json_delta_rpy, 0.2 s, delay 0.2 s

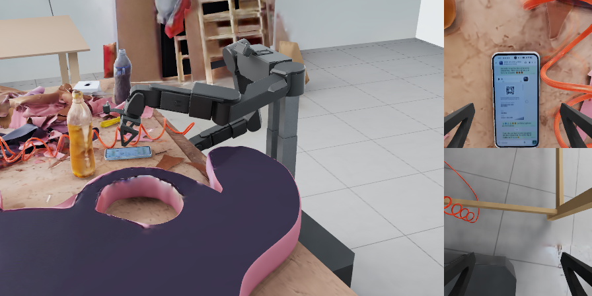R 418 -254 -361, 55 -6 -83, 7 -99 12, 99. L 774 139 70, 34 -11 -93, -32 -95 0, 99. Base. Camera 1293 1911 892, -41 -80 -43, -89 46 0

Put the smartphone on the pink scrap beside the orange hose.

{"left": {"position": {"x": 0.1, "y": 3.0, "z": -4.4}, "rotation": {"roll": 0.7, "pitch": 0.4, "yaw": 0.2}}}
